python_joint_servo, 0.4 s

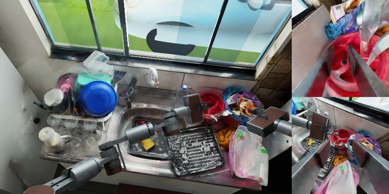R joints -36 24 58 -116 85 68 3, 538 -357 321, 58 49 -65, 64 -77 -1, 41. L joints -129 -112 152 -54 -10 24 20, 658 -219 149, 53 -76 -37, -79 -27 -55, 24. Camera -7 43 1299, 50 7 -86, 14 -99 0
right.servo_j([-0.634, 0.425, 1.008, -2.030, 1.492, 1.181, 0.045])
right.gripper.move(0.041)
left.servo_j([-2.253, -1.952, 2.658, -0.938, -0.169, 0.415, 0.341])
left.gripper.move(0.024)

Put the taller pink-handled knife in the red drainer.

right.gripper.move(0.042)
left.servo_j([-2.226, -1.878, 2.665, -1.153, -0.151, 0.553, 0.310])
